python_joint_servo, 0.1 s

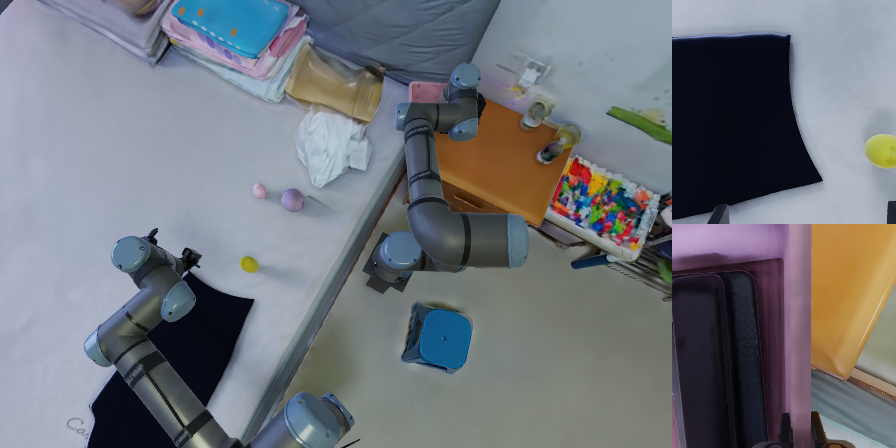R joints -153 -82 -117 -65 90 92, 81 -790 202, 4 -9 -100, -41 91 -10, 12. L joints -107 -99 -81 -92 90 -10, 487 51 313, -4 1 -100, -12 -99 0, 87. Camera 46 -6 1445, 13 -24 -96, -88 -48 0
right.servo_j([-2.668, -1.435, -2.043, -1.137, 1.569, 1.614])
right.gripper.move(0.012)
left.servo_j([-1.865, -1.732, -1.409, -1.614, 1.564, -0.183])
left.gripper.move(0.087)

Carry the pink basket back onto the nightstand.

right.servo_j([-2.887, -1.475, -2.066, -1.076, 1.555, 1.758])
right.gripper.move(0.000)
left.gripper.move(0.088)
